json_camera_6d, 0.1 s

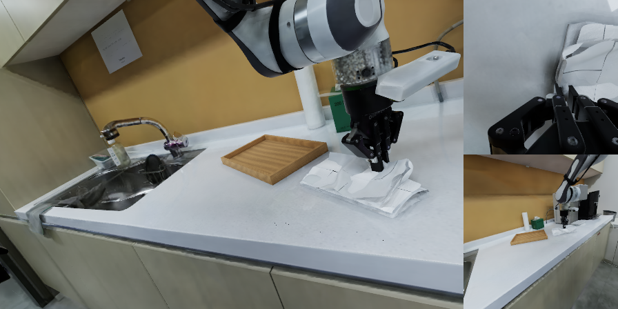R 277 19 486, 35 88 32, -84 45 -30, 9. Camera 294, -34 -89 -31
{"arm": {"position": [0.277, 0.019, 0.486], "rotation": [0.410, 0.164, -0.897, -0.842, 0.446, -0.304], "gripper": 0.009}}

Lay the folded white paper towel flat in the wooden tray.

{"arm": {"position": [0.229, -0.026, 0.452], "rotation": [0.409, 0.161, -0.898, -0.846, 0.436, -0.307], "gripper": 0.000}}
